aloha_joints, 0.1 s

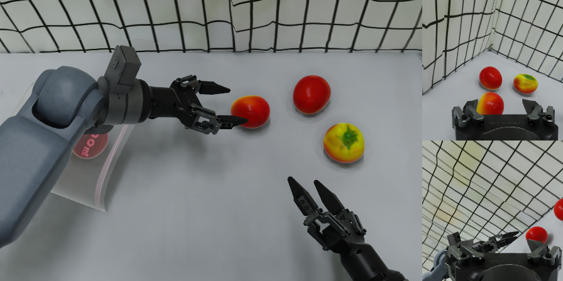R joints -99 82 39 125 59 -20 -19, 398 -149 180, 90 44 -5, 23 -56 -80, 93. L joints 15 -64 20 -67 -38 26 49, 579 -67 93, 16 -88 -45, -92 -30 26, 79. Camera 110 6 941, 43 -3 -90, -6 -100 0
[0.269, -1.116, 0.355, -1.176, -0.655, 0.462, 0.860, 0.77, -1.730, 1.432, 0.674, 2.182, 1.037, -0.354, -0.331, 0.90]

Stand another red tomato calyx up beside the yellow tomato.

[0.211, -1.142, 0.382, -1.065, -0.657, 0.499, 0.933, 0.83, -1.729, 1.432, 0.674, 2.182, 1.037, -0.354, -0.331, 0.90]
